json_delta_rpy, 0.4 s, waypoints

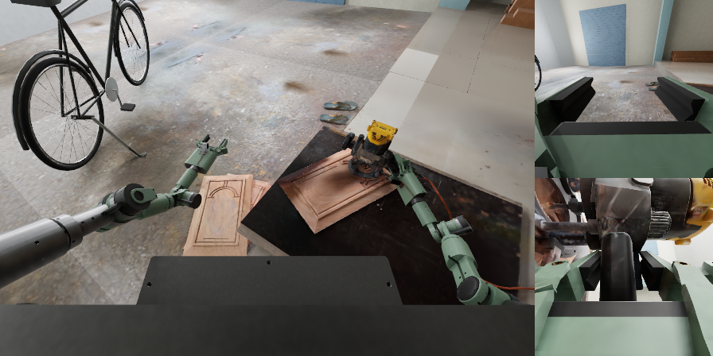R 767 -532 140, 99 10 1, -1 -2 100, 44. L 890 230 165, 94 -34 0, -34 -94 0, 75. Base. Camera 106 1 868, 62 0 -79, 0 -100 0

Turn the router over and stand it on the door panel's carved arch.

{"right": {"position": {"x": 0.4, "y": 0.2, "z": 1.9}, "rotation": {"roll": 0.2, "pitch": 0.0, "yaw": 0.2}, "grip": 0.00}, "left": {"position": {"x": 0.1, "y": -0.2, "z": 0.6}, "rotation": {"roll": 0.0, "pitch": 0.2, "yaw": 0.1}}}
